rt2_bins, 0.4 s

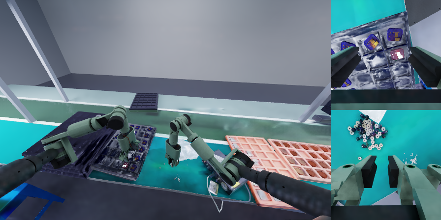R 513 -54 69, 0 0 -100, -72 -70 0, 18. L 520 195 156, -1 0 -100, -88 48 0, 73. Base. Camera 101 4 780, 82 -2 -57, -2 -100 1

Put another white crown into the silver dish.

0 149 168 114 128 128 127 188 128 128 128 128 128 128 0 128 128 128
